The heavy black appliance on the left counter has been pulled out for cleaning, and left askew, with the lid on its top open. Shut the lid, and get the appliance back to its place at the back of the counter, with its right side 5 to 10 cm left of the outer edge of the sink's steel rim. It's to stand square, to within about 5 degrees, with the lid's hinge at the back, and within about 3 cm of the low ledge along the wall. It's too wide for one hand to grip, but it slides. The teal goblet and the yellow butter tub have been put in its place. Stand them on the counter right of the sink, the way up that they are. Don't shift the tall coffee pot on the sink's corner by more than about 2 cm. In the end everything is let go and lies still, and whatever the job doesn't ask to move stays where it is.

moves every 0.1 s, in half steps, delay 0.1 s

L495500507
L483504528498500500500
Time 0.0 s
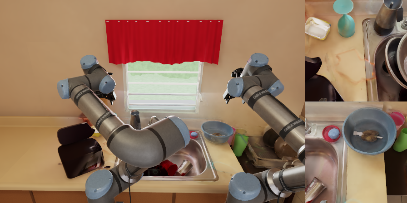C523 R617612499500587550600501499087 L436616505503587549600499495087

L466510559496500499500
L448520599492500499500
L433536641490498498500
L425560683488498498500
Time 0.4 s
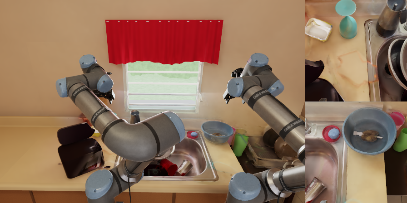C523 R617612499500587550600501499087 L432618513503588547600499495087

L425590721486498500500
L443580679488498500500
L454606699488498500500
L470634714488498500500
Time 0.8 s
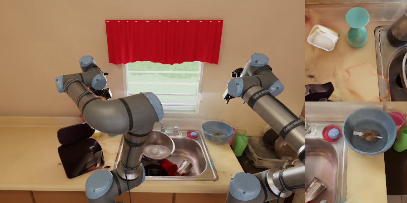C523 R617612499500587550600501499087 L423627536503591542600498496087

L481614671492498501500
L493642687491498503500
L508664692491498503500
L511634651491498503500
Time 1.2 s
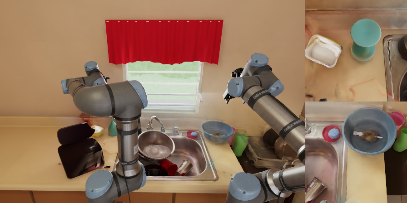C523 R617612499500587550600501499087 L421642558503592539600498497087

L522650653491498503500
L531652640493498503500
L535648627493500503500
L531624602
